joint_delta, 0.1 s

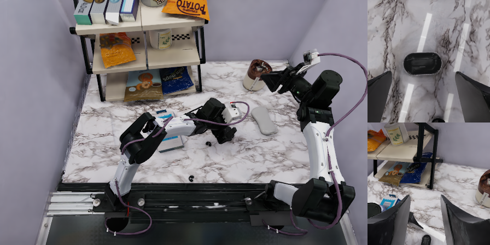R joints -14 66 60 4 -45 14, 372 -264 352, 85 52 -1, 50 -82 -27, 45. L joints -51 120 79 5 20 11, 304 -152 58, 21 -80 -56, -96 -28 4, 91. Camera -184 54 959, 50 -1 -86, -1 -100 1

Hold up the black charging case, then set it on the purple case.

L498501510520473492501
